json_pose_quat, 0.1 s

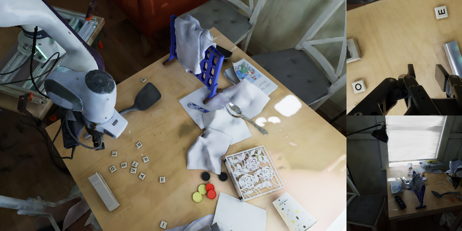R 384 -348 45, -26 -19 -95, -59 81 0, 36. Camera 738 -534 820, -14 43 -89, 95 30 0
{"arm": {"position": [0.384, -0.348, 0.045], "rotation": [0.154, 0.308, -0.938, 0.049], "gripper": 0.036}}

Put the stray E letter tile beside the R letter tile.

{"arm": {"position": [0.312, -0.357, 0.056], "rotation": [0.201, 0.391, -0.894, 0.083], "gripper": 0.035}}
